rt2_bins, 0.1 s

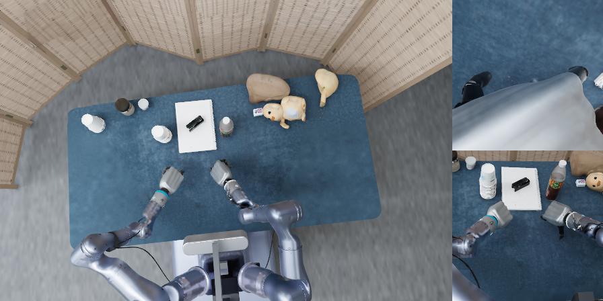R 407 -38 99, -3 -15 -99, 87 49 -10, 94, tips 19 63 141, 24 142 151, -9 77 98, -18 85 79, -40 99 85. L 397 213 100, 5 29 -96, 77 -62 -15, 98, tips -18 66 132, -10 154 142, 9 86 83, 29 82 78, 45 94 67. Camera 323 -24 1411, 15 -2 -99, -8 -100 1

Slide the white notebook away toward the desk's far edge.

1 128 128 128 128 128 128 1 128 128 128 128 128 128 128 128 128 128 128 128 128 128 128 128 128 128 128 128 128 18 128 128 128 128 128 128 128 128 128 128 128 128 128 128 128
